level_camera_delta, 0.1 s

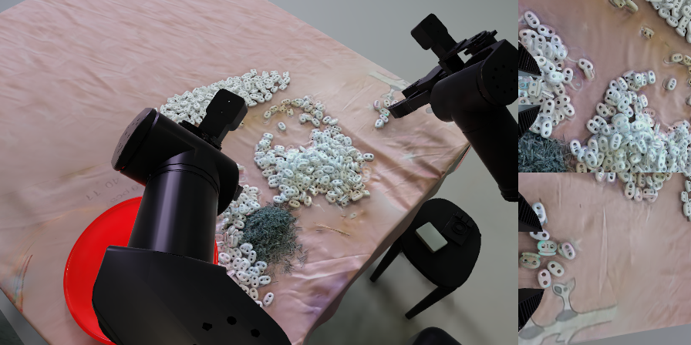R 308 683 607, -38 86 33, 66 0 75, 58. L -70 655 378, 20 92 33, 83 2 -55, 29. Camera 722, -1 85 53, 100 1 0

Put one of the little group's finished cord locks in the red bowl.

R500500500500500500499 L492467488502495500501
